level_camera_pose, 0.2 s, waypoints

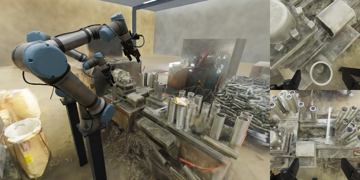R 0 144 946, 37 87 33, 65 1 -76, 88. L -210 403 1150, 42 91 -2, -5 0 -100, 88. Camera 1496, 0 37 93, 100 0 0
R500536486537587533565501424088 L448601538542591498495500400088

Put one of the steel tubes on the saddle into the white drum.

L448602538542591498495500400088
